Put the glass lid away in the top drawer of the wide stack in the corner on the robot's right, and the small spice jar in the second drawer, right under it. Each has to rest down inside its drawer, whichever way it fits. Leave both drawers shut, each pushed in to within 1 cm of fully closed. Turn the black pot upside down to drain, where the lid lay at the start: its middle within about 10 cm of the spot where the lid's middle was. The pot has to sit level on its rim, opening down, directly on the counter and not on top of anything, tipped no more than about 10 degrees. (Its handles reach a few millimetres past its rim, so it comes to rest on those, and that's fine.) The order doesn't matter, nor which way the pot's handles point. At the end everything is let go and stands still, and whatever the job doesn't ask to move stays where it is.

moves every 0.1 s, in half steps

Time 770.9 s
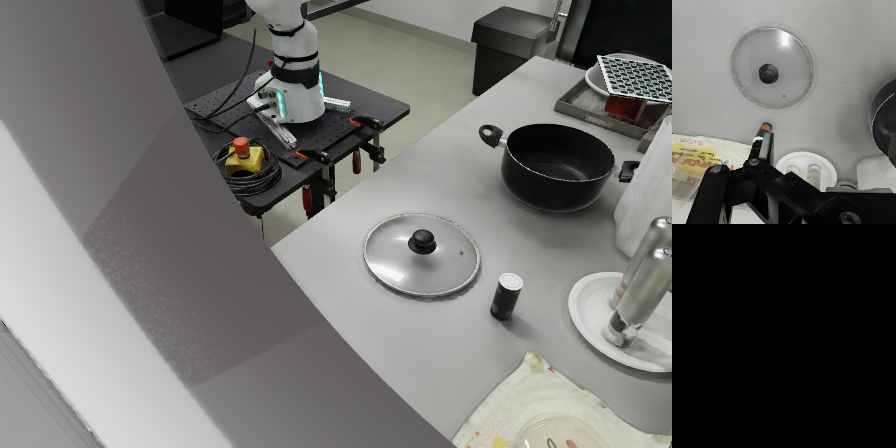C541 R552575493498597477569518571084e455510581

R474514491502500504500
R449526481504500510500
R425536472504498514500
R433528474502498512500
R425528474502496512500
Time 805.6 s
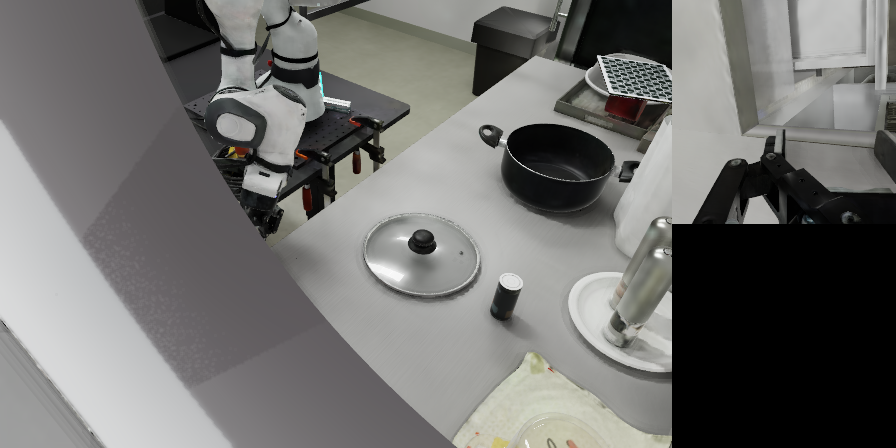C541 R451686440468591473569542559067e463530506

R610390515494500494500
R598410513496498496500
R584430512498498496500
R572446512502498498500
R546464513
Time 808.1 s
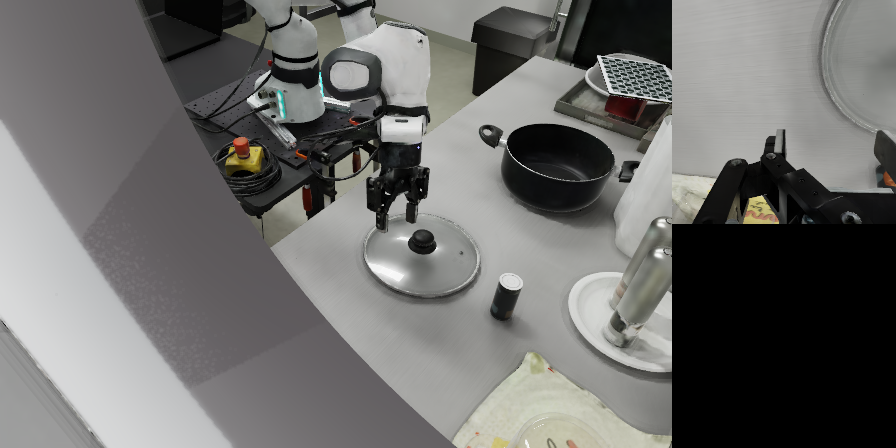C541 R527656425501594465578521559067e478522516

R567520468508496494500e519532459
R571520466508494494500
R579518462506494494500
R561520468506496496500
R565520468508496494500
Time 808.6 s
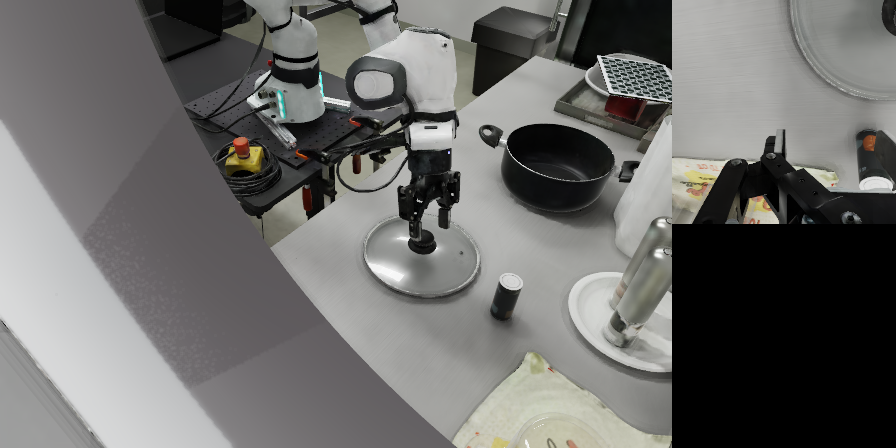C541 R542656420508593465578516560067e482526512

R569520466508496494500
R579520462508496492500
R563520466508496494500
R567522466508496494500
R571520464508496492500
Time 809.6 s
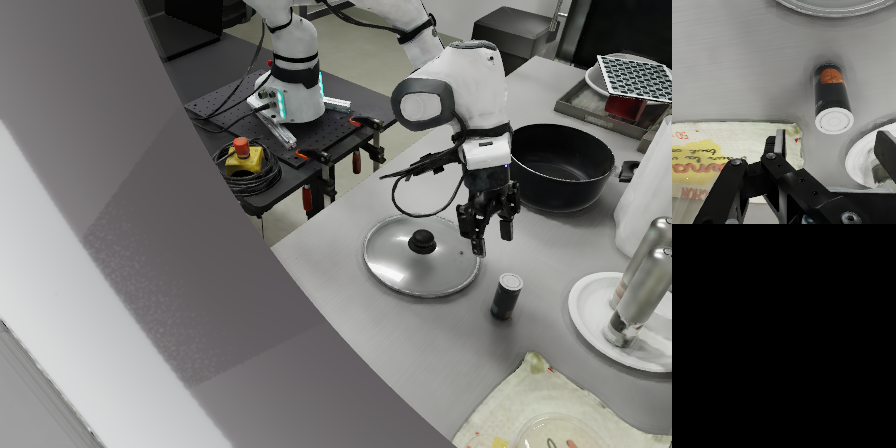C541 R568656411521592466579504561067e487537502

R537518475506496498500
R529518479506496498500
R524518483506496500500
R520518485508496500500
R516518488508496500500
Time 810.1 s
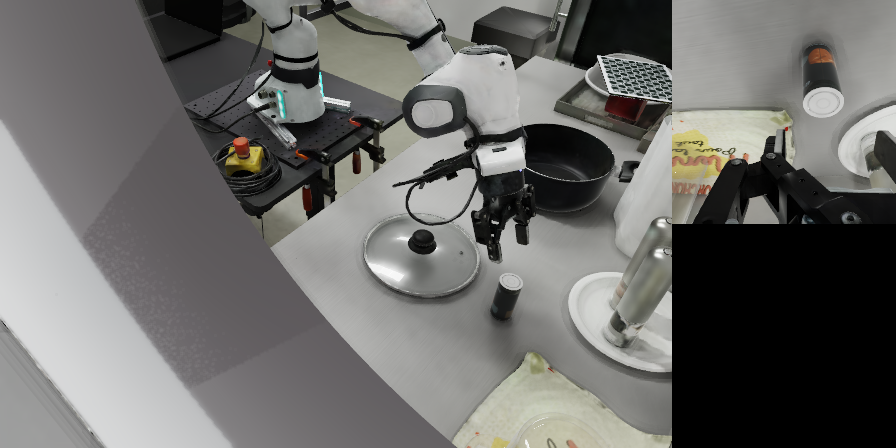C541 R574656408524591467579502561067e489540499

R516516488506496500500
R516516488506498500500
R510516490506498502500
R506516492506498502500
R500518492506498504500
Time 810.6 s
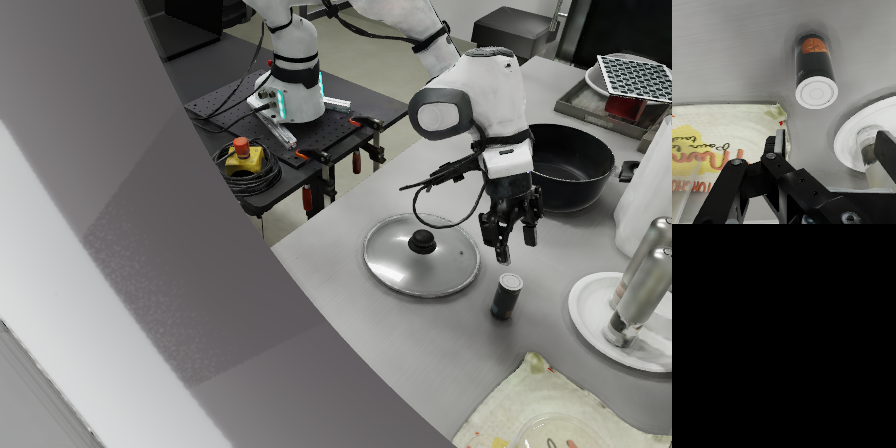C541 R577656407525591467579501562067e489542498

R496518494506498504500
R496518494506498504500
R494516494506498504500
R498514494506496502500
R500508496
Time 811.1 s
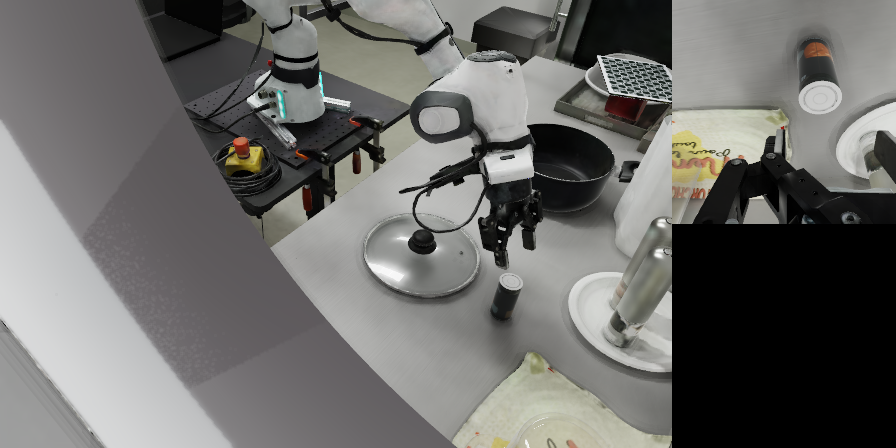C541 R577657406524592469579500562067e490543497

R500504498
hold
R496498500
R496498500
R498498502
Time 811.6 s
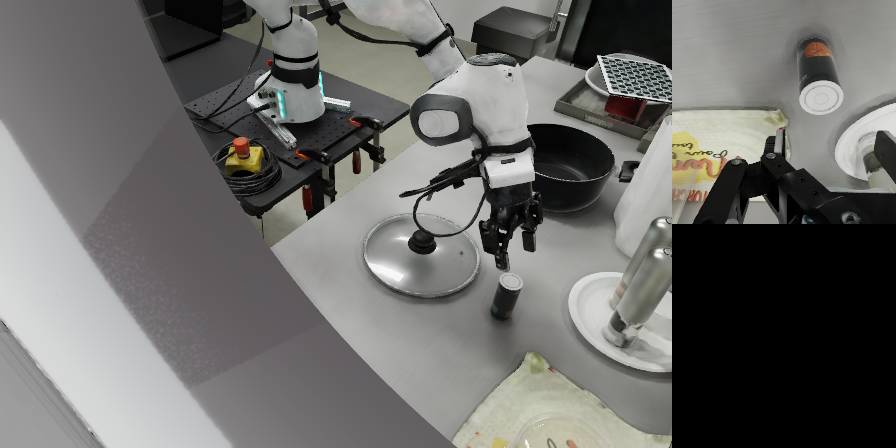C541 R577658406525592470578500563067e489544497

hold
R498500504
R498500504
hold
R498500504
R498500504
R498500504
R498500504
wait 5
R498516498
R500534498
R500552496
R502564492
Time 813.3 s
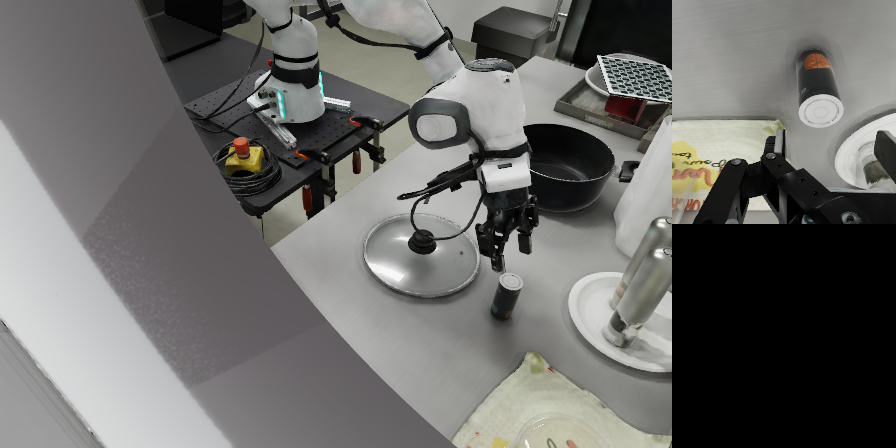C541 R575662407524593472578499563067e489545496

R508552490
R512548486494500498500
R515542480494502498500
R515540478492502496500
R517530475492502496500
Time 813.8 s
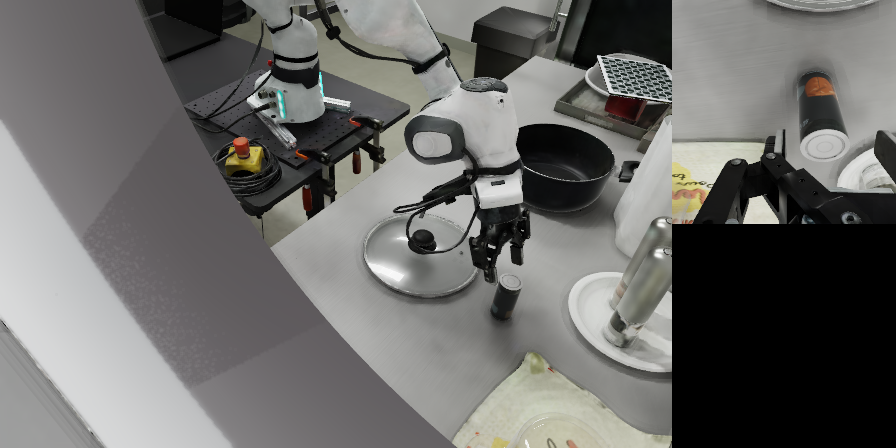C541 R575670409523593473578499563067e491549494

R517528475492502496500
R517526475494502496500
R517524477494502496500
R517526477494502496500
R515526478492502496500
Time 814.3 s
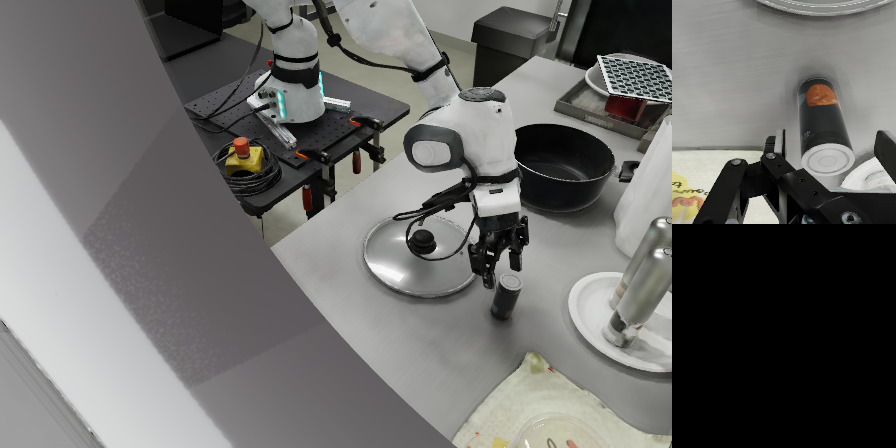C541 R575673408523593473578499563067e492551493

R515528478492502496500
R515522478492502498500
R517516479494502498500
R517510477494500496500
R515506480494500496500
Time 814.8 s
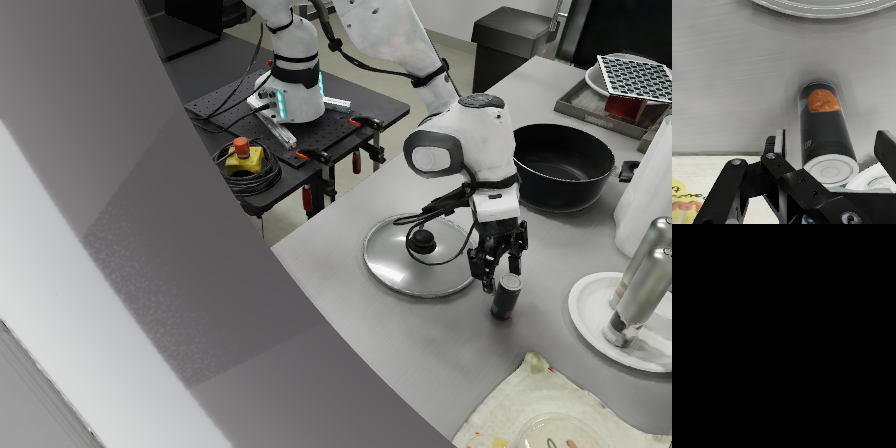C541 R575676408523593472578499563067e493553492

R513506480494502496500
R513506482494500498500
R512508484494502498500
R510508488
R508504494
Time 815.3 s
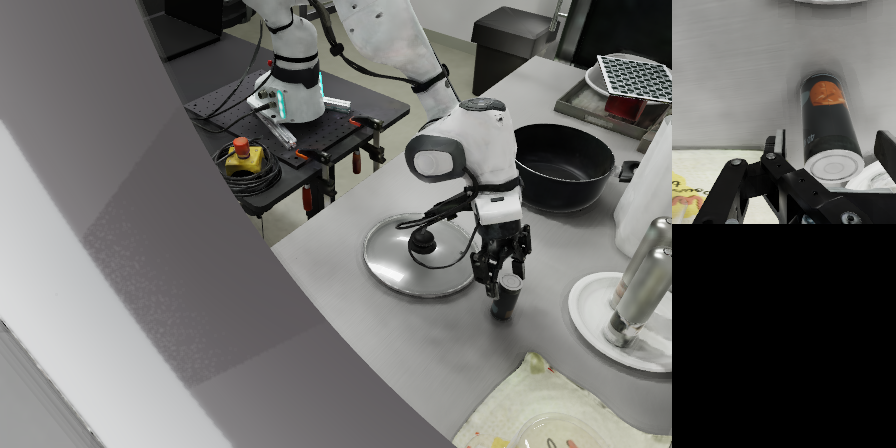C541 R577677406524592470578500562067e494555492

R504500496
hold
R496496500
R496498502
R496498502
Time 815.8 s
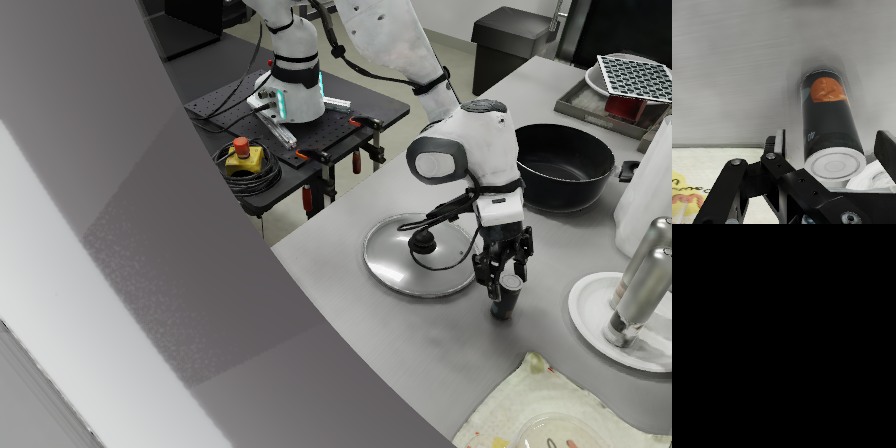C541 R577677405524592469579500562067e494556492

R496498504
R498498504
R498498504
R498498504
R498498504
R498498504
R498498504
R498498504
R498498504
R498498504
R498498504
R498498504502498500460
R498498502500498500460
R498498502500500500460
R498500502500500500460
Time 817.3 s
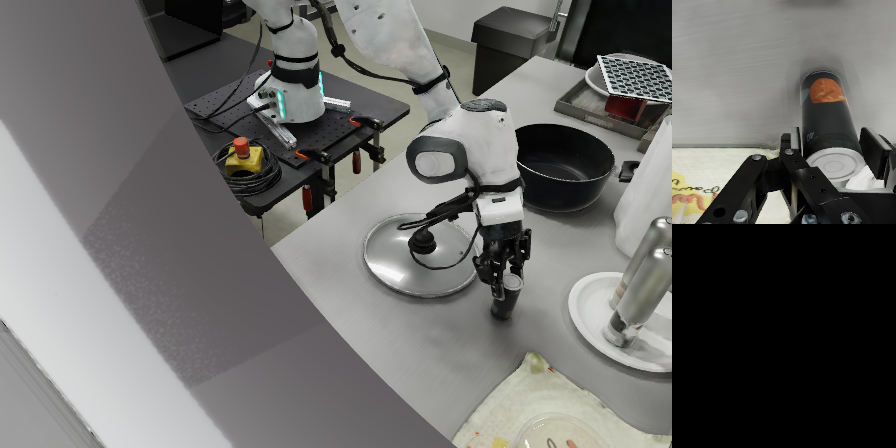C541 R577676406524592469578500562044e494555492

R498500500500500500460
R498500500500500500460
R498500498500500500460
R498500498500500500460
hold
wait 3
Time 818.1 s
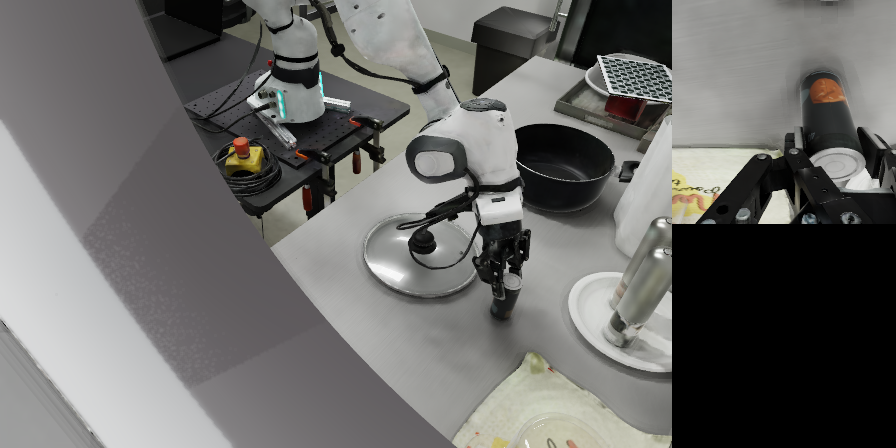C541 R577676406524592469578500562041e494555492

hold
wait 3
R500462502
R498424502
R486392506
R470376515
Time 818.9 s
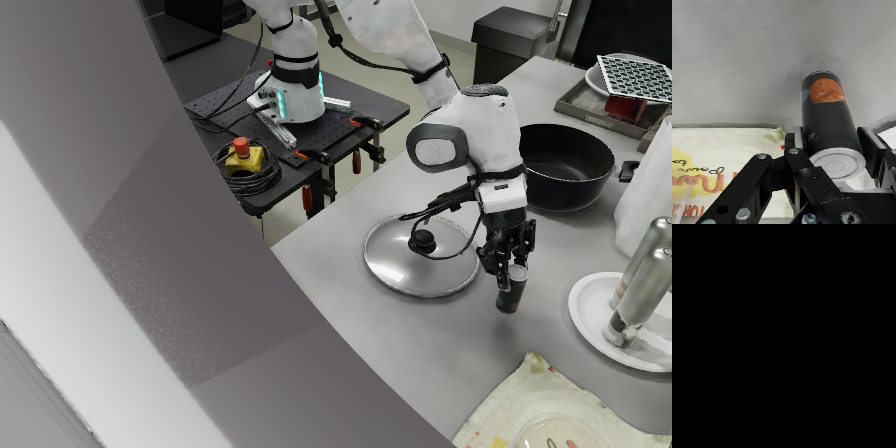C541 R577667404526591467579500562041e491550494

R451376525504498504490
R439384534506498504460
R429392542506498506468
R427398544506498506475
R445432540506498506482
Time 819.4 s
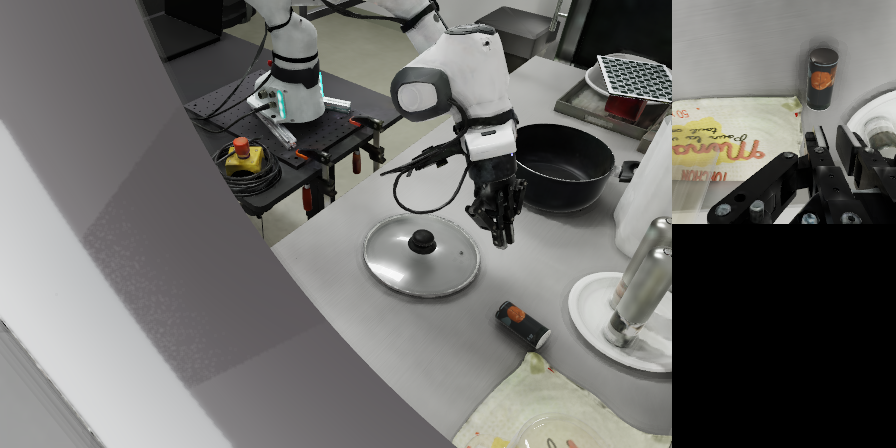C541 R567645406526591467579500562008e482535502

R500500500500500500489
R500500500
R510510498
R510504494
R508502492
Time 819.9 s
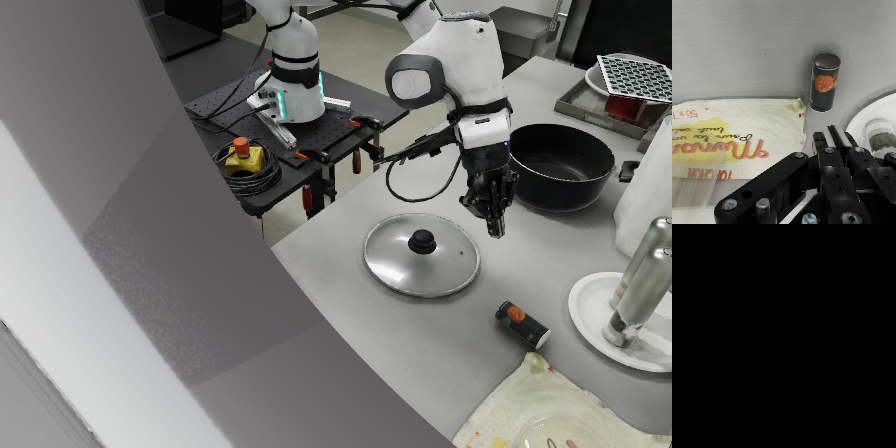C541 R565643408525591467578501562000e481532504

R508502492
R512506492504516492540
R514512490510530484540
R518516489513542480540
R522520489515548478540
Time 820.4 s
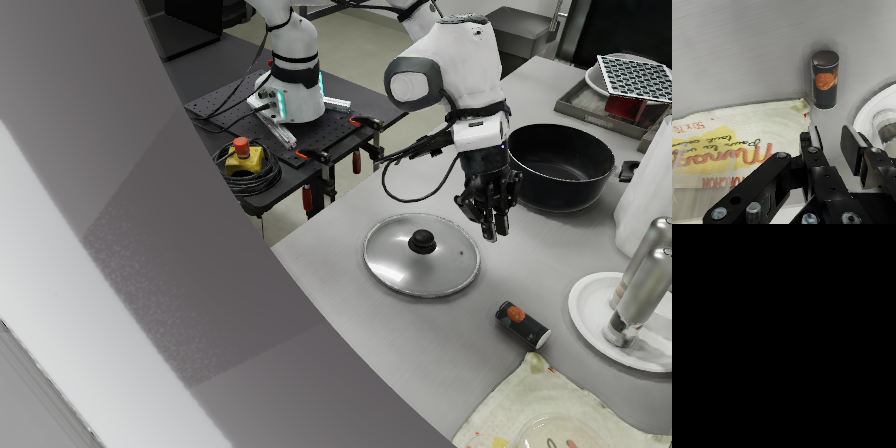C541 R565644407526591467586494551024e481532504

R524522489517550475540
R526522489517550475539
R526522487517552475531
R526522483517552475523
R526522483517552475515
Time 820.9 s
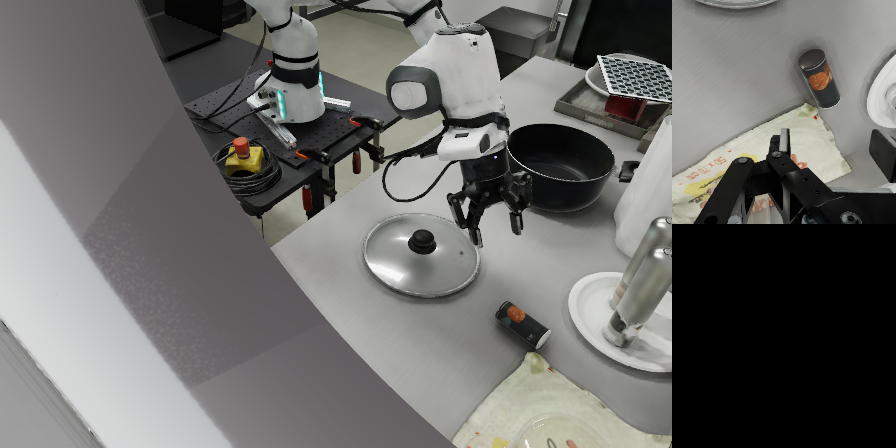C541 R566647407528591468595478521065e484533504

R527522481517552475506
R527522481517552477500
R527522481517552477500
R529522481519552477500
R529522481519552475500
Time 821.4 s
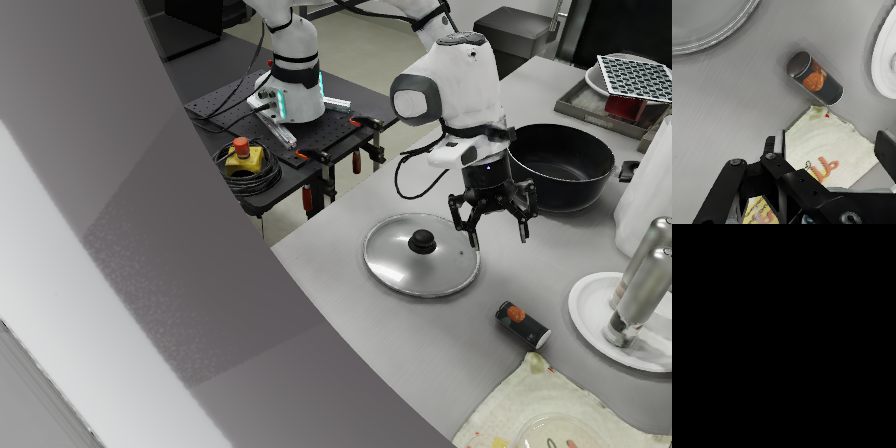C541 R568650406529590469593465487068e487535503

R529522479519552475500
R527524479519552477500
R527526479519552477500
R529526481519552477500
R529526481519552477500
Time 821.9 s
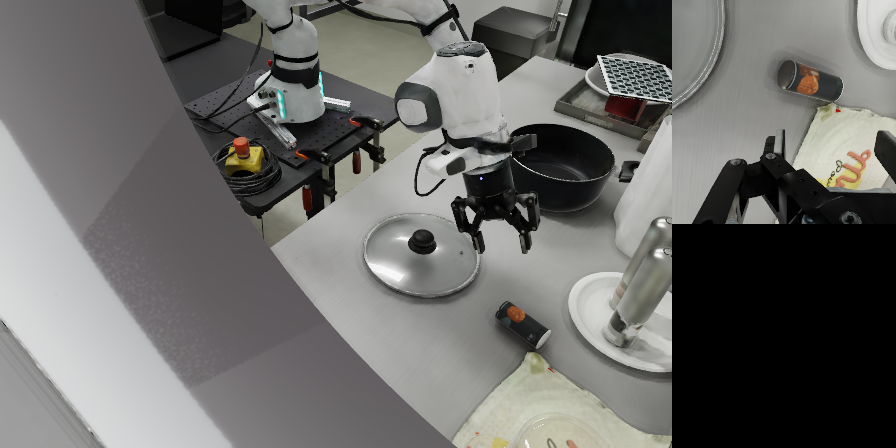C541 R570653405531590470578457454068e490537502

R529526481519552477500
R529524481519552477500
R529526481519552477500
R528526483519552477500
R528526483519550477500
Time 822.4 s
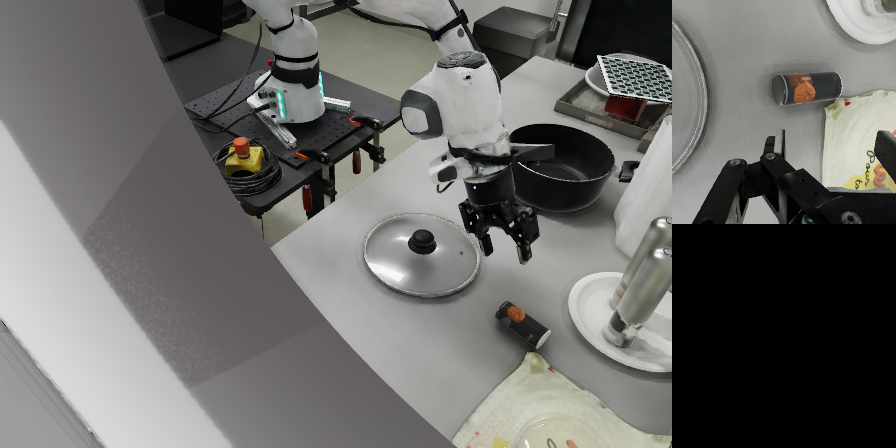C541 R571655404533589470554456428068e493539502

R528526483521550477500
R529526481521552477500
R529526481521552477500e536530491
R529528481521552477500
R532528483521552479500
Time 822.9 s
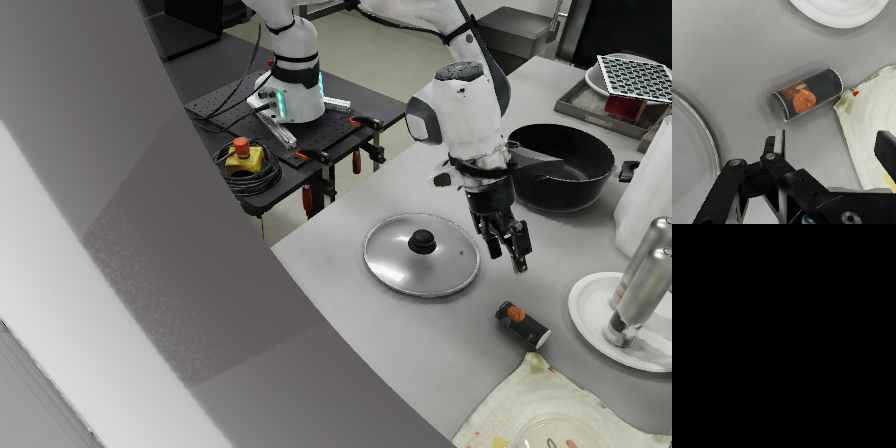C541 R573658403536589471523462410068e496541501

R532528485521550479500
R530528483521550479500
R530528483523552477500
R528528483523552477500
R530528483523552477500
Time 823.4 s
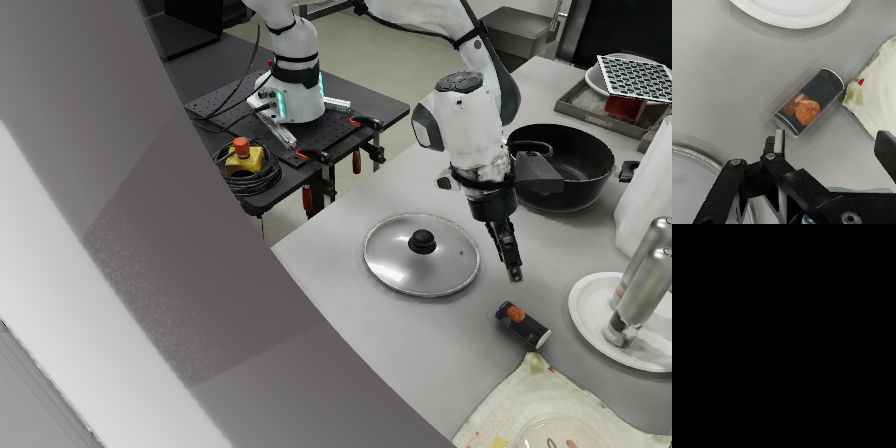C541 R574661402537588472489474404068e499544501

R530528483523550479500
R532528485523550479500
R532528485523550479500
R532528485525550479500
R532528485525550479500
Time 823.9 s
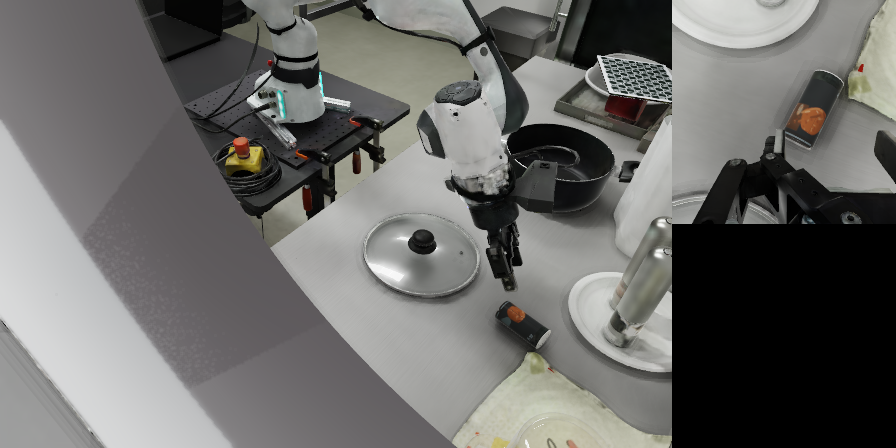C541 R576664401539588472458490410068e502546500

R532528487525550479500
R532530487527550479500
R532530489527550479500
R532530489527550479500
R532530489529550479500
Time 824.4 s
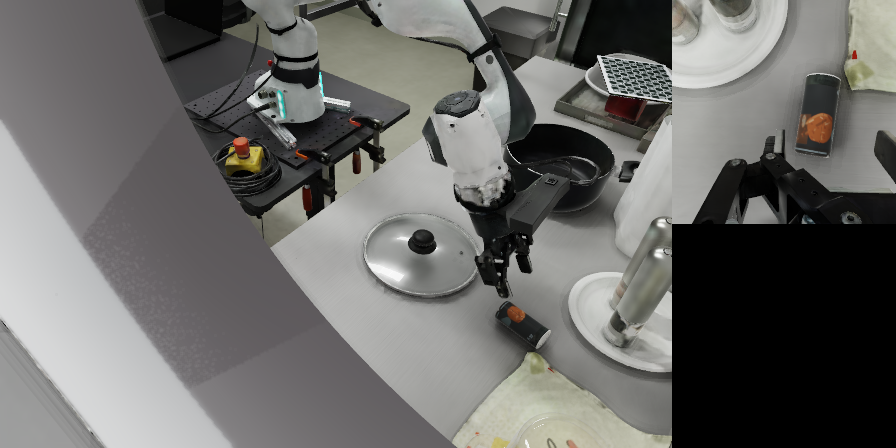C541 R578667400541587471432508427068e504549499

R530524491522536483500
R528518493516520490500
R524514495510510494500
R522512497508506496500
R522512499508504496500
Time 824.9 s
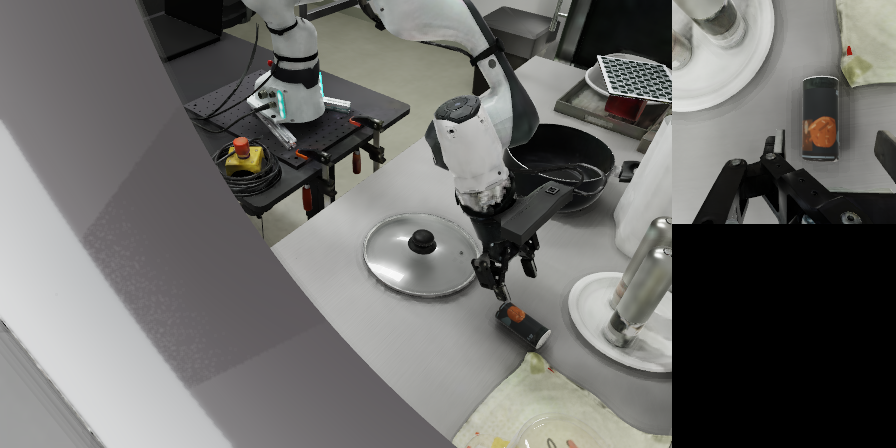C541 R578669399541586471425515436068e505551499

R522512499508502496500
R520510497506500496500
R514508496
R506506496
hold
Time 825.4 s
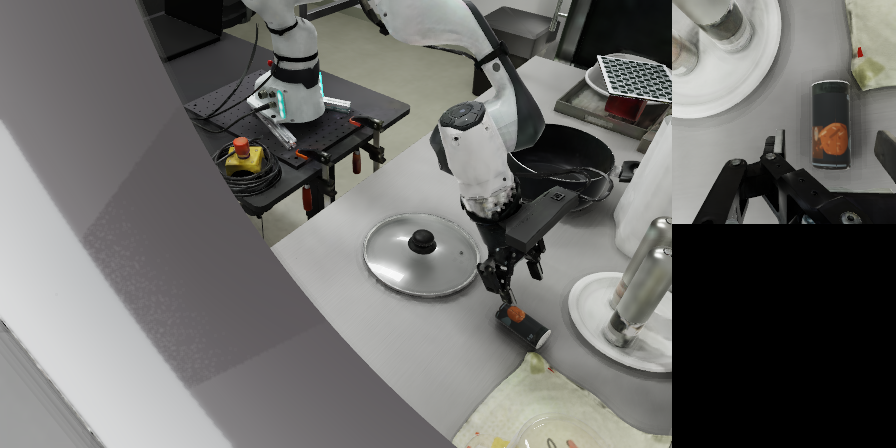C541 R581670399543586474424518437068e507553498

Re506500504
Re506496506
R498496502
R500496504
R498498504
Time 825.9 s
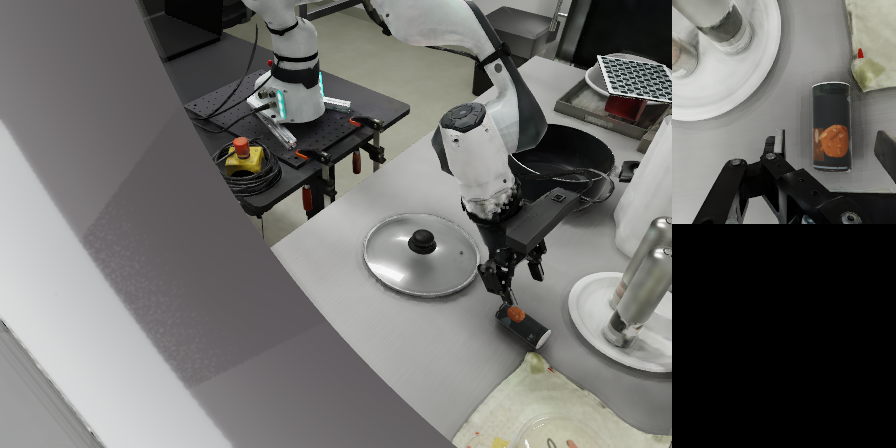C541 R582670399543586474424518437068e508554499

R496498502
R496498502
R496498502
R498498504
R498496504
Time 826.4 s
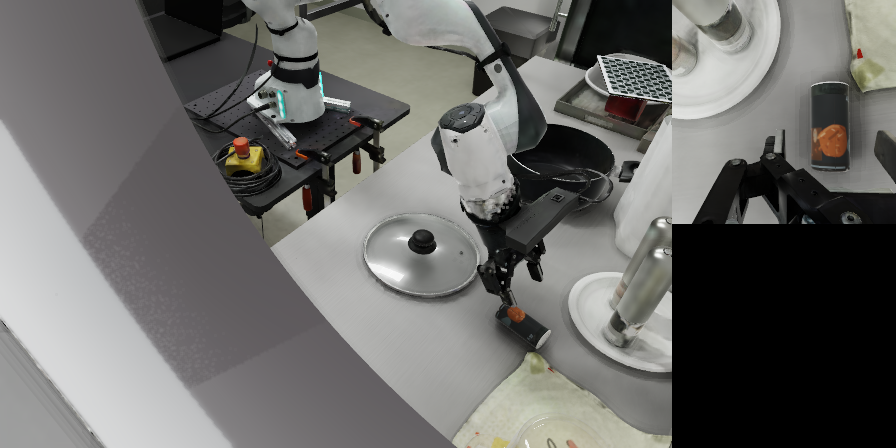C541 R581670398543586473425518437068e508554499

R498496504
R498496504
R498498504
R498498504
R498500504
R498500504
R496500504
R496520504
R494538504
R494554502
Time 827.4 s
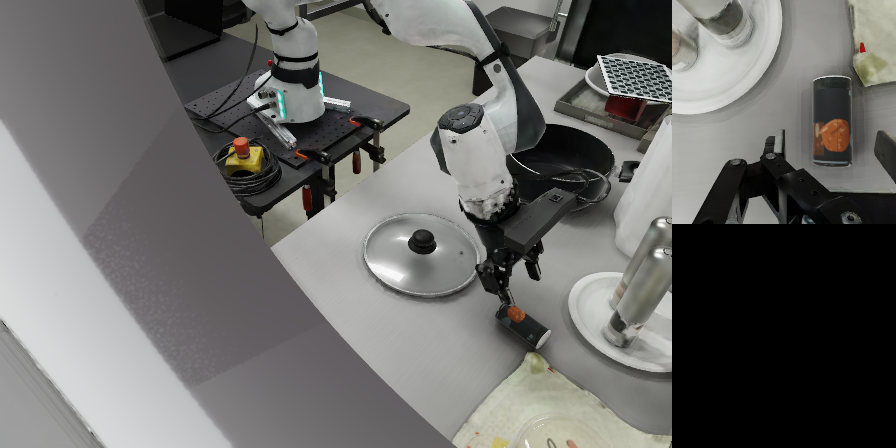C541 R581672400543587475425518437068e508554499

R496566498496502500500
R500554492
R502552488494504498500
R506546486494504496500
R507542482494502496500
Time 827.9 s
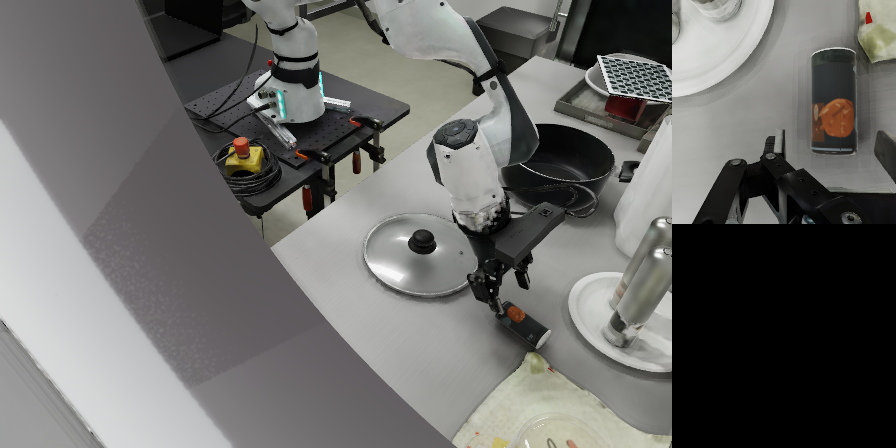C541 R579681402541588476424518437068e508557497

R509532480494502494500
R509530476494502494500
R511528474492504494500
R511528472492504494500
R511528474492504494500
